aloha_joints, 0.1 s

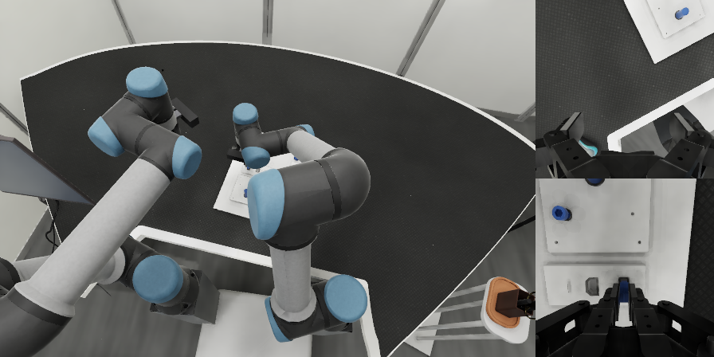R joints -159 -67 109 -132 -90 212, 475 71 50, 0 0 -100, 20 98 0, 9. L joints -203 -116 117 -89 -90 17, 326 259 295, -3 2 -100, -64 -77 0, 85. Camera -124 -36 1061, 47 2 -88, 9 -100 2
[-3.541, -2.028, 2.036, -1.548, -1.565, 0.294, 1.00, -2.783, -1.169, 1.899, -2.297, -1.571, 3.696, 0.10]

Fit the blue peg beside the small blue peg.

[-3.541, -2.028, 2.036, -1.548, -1.565, 0.294, 1.00, -2.784, -1.166, 1.902, -2.300, -1.571, 3.695, 0.00]
